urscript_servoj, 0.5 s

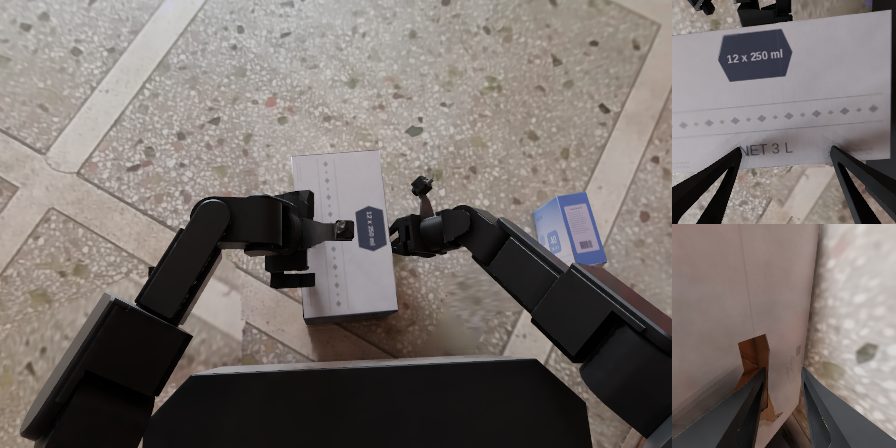R joints -31 18 63 -43 -93 11 48, 397 -77 61, -2 69 -72, 3 -72 -69, 39. L joints 26 -19 -39 75 22 -62 -60, 380 73 172, 1 -35 -94, -100 3 -2, 99. Camera 226 64 950, 23 -5 -97, -5 -100 4
servoj([-0.5323, 0.3121, 1.0985, -0.7551, -1.6276, 0.1895, 0.8356]) # right
rq_move(155) # right
servoj([0.4601, -0.3344, -0.6746, 1.3044, 0.3758, -1.0801, -1.0445]) # left
rq_move(3) # left

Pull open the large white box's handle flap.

servoj([-0.5319, 0.3787, 1.1184, -0.8647, -1.5940, 0.0715, 0.8342]) # right
rq_move(154) # right
servoj([0.4496, -0.3248, -0.6840, 1.2949, 0.3716, -1.0747, -1.0511]) # left
rq_move(0) # left
